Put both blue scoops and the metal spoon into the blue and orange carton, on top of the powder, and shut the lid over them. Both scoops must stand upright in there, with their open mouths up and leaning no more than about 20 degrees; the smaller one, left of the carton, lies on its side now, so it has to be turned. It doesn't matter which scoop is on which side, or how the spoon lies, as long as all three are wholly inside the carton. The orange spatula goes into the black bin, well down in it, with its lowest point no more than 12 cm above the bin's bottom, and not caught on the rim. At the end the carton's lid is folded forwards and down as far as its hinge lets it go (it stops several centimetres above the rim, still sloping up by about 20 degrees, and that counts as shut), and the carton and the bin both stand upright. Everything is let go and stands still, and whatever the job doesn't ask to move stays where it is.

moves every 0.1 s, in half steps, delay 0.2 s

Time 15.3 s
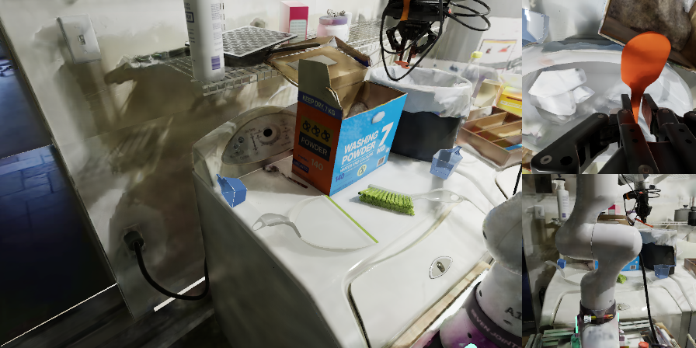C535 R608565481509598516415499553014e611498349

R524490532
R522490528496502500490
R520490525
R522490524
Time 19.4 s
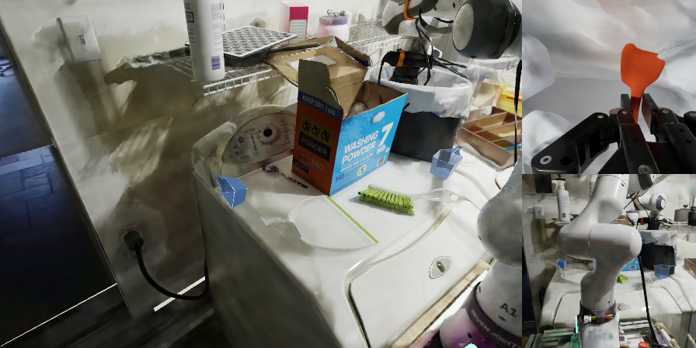C535 R614609490489597479415502552014e611522387

R498530501502502503490
R498530501
R498526501
R499520503
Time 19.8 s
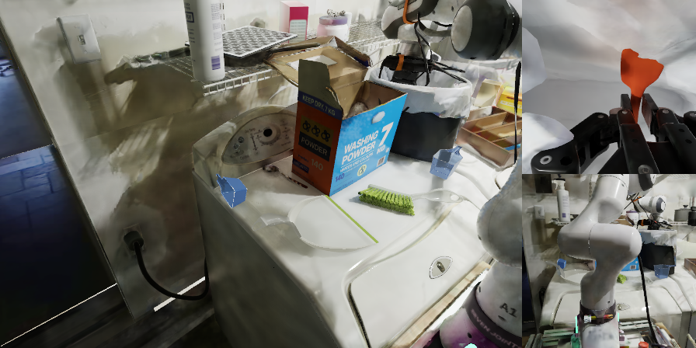C535 R614612490489597478415502552014e611522387

R499514503
R499510503505502504514
R499508503505502504512
R499508503504502502512
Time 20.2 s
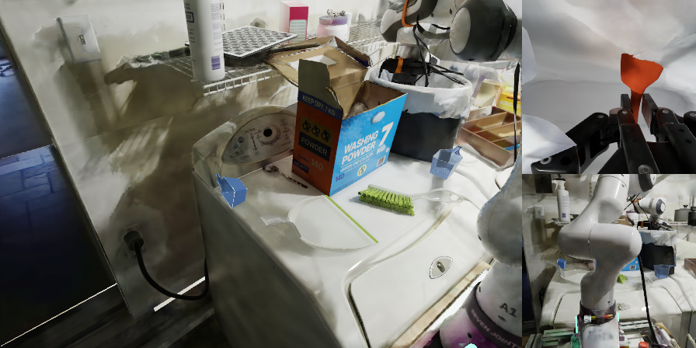C535 R614613490489597478415502552014e611523388

R500506500
hold
hold
R502496496
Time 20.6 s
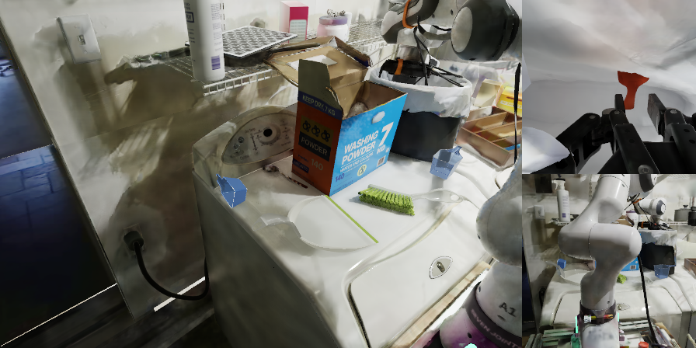C535 R614615490487597479415500553026e612523388

R501494494
R501494494
R501496497
hold
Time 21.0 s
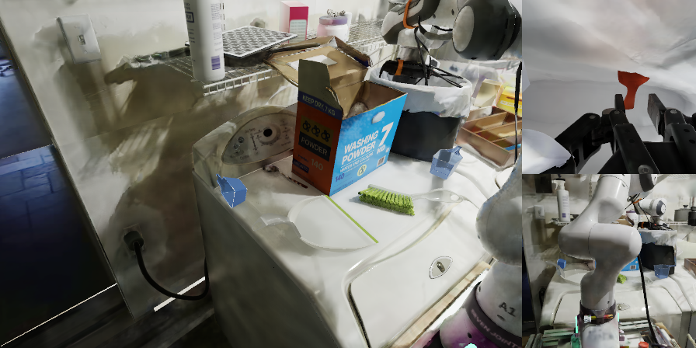C535 R614615490487597479415500553026e612522387

hold
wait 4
R504454502510500494500
R506408501520500487500
R502364496524500485500
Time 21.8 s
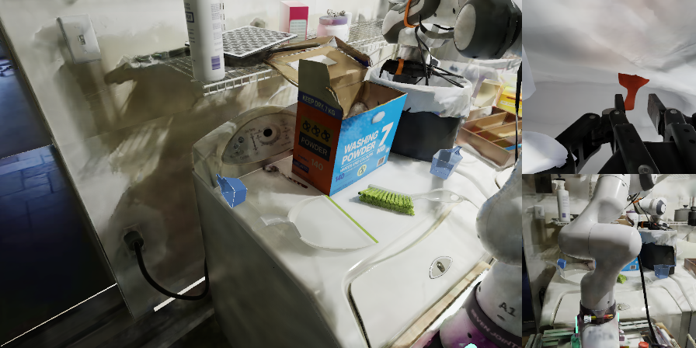C535 R615613491488598482415500553026e612519384

R497338488521500485500
R499332479516496488500
R503340475510490489500
R502352461504482488500
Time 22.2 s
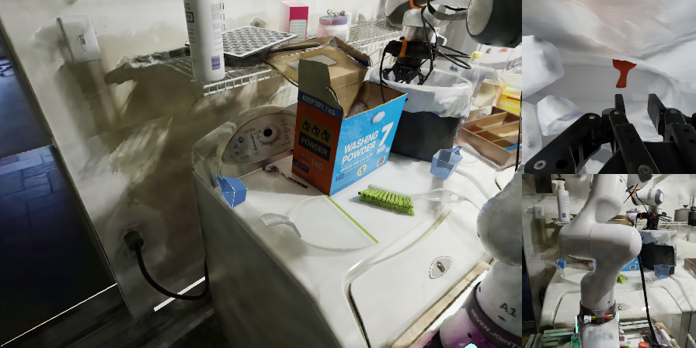C535 R614592493494600493414499552026e611513378

R498360454499476487500
R480396442497472488500
R465428432498472489500
R454458422496472490500
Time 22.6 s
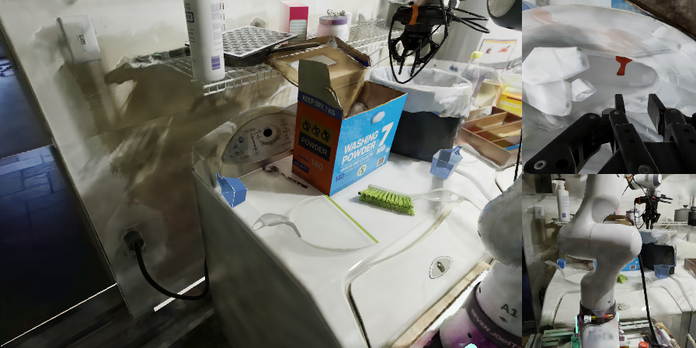C535 R614571487501600497410502544026e610507369

R466482434496478493500
R465494428496480493500
R464500423496480493500
R457502416497478492500
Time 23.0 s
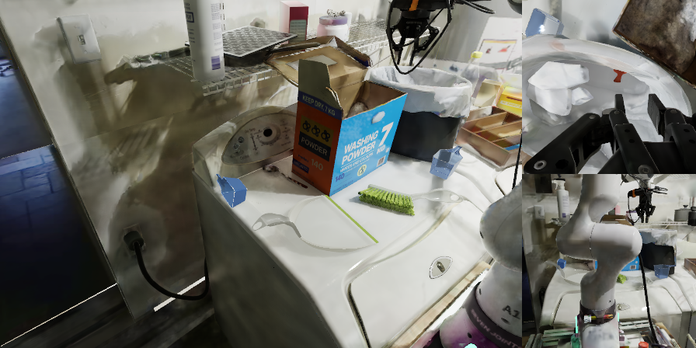C535 R606565479505600498406505535026e609502360

R465502432500482496500
R462500432501482494500
R463500429501482494500
R456500421503480493500
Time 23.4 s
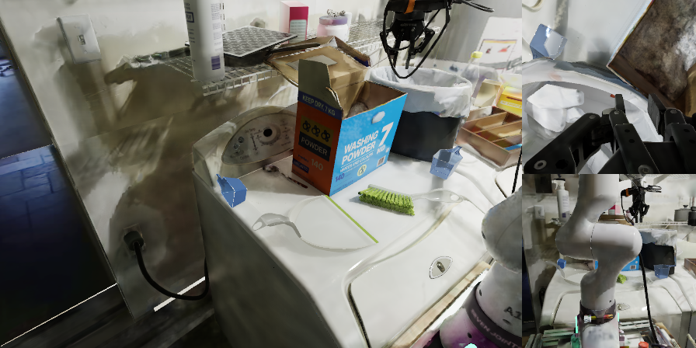C535 R600565469508600497404509527026e609499352

R464500438502484496500
R462500434504484495500
R462500432503484493500
R456500426503482493500
